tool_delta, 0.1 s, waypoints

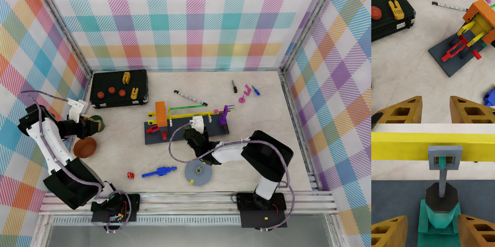R 28 885 487, -15 47 87, 99 1 17, 45. L -357 721 418, 54 64 54, 82 -27 -51, 24. Camera 960, -1 87 50, 100 1 0

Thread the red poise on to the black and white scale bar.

R498510484496500500501 L500500500500500500500
